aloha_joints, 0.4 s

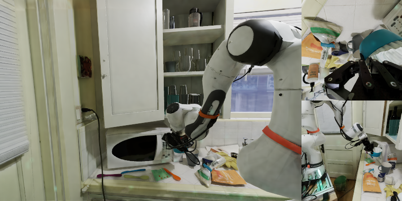R joints -64 1 51 -139 -68 148 129, 528 -174 194, 27 -55 -79, 96 17 21, 11. Camera -74 448 563, 85 -52 -9, -53 -85 -2
[-1.109, 0.021, 0.898, -2.429, -1.186, 2.586, 2.251, 0.12]

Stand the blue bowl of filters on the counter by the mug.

[-1.079, 0.302, 0.853, -2.369, -1.575, 2.520, 2.522, 0.00]
